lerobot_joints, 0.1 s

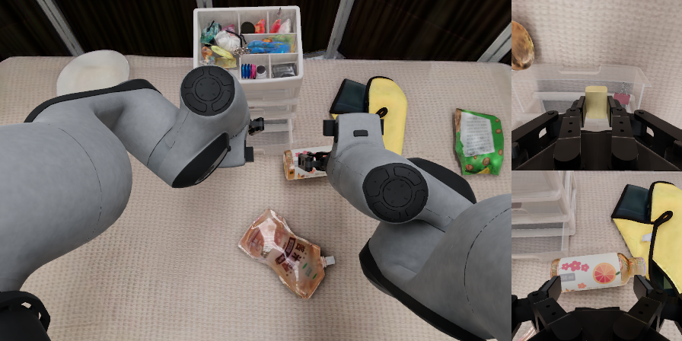R joints 39 12 -42 -145 -60 190 16, 535 -177 137, 51 2 -86, 3 -100 -1, 85. L joints -10 26 -10 -121 23 162 93, 606 21 104, 30 -5 -95, -3 100 -6, 24. Camera 236 -24 834, 36 0 -93, 0 -100 0
{"right_j1.pos": 39.5, "right_j2.pos": 12.1, "right_j3.pos": -41.6, "right_j4.pos": -145.2, "right_j5.pos": -59.9, "right_j6.pos": 190.4, "right_j7.pos": 16.5, "right_grip.pos": 100, "left_j1.pos": -10.2, "left_j2.pos": 25.9, "left_j3.pos": -9.5, "left_j4.pos": -120.6, "left_j5.pos": 23.4, "left_j6.pos": 162.2, "left_j7.pos": 93.1, "left_grip.pos": 29}

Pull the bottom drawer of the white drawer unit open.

{"right_j1.pos": 38.7, "right_j2.pos": 10.1, "right_j3.pos": -41.2, "right_j4.pos": -146.2, "right_j5.pos": -60.4, "right_j6.pos": 188.6, "right_j7.pos": 15.3, "right_grip.pos": 100, "left_j1.pos": -11.7, "left_j2.pos": 27.8, "left_j3.pos": -9.1, "left_j4.pos": -117.7, "left_j5.pos": 23.8, "left_j6.pos": 160.9, "left_j7.pos": 91.9, "left_grip.pos": 0}
